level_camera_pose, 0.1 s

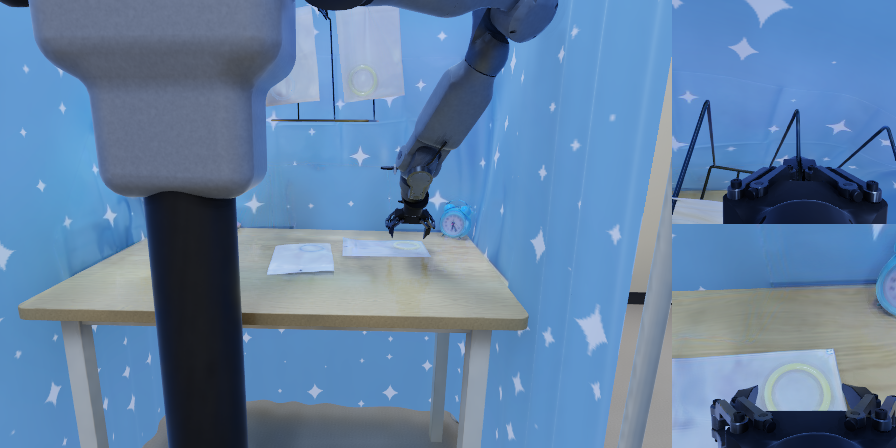R 210 307 1155, 4 76 64, 100 1 -8, 89. L -27 -296 1227, 32 73 60, 95 -27 -17, 5. Camera 339, 0 23 97, 100 0 0
R552577539504576564600501492089 L493426557532573560595473483005

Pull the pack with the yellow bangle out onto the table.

R552578539505576564600500492089 L493426557532573560595473483000
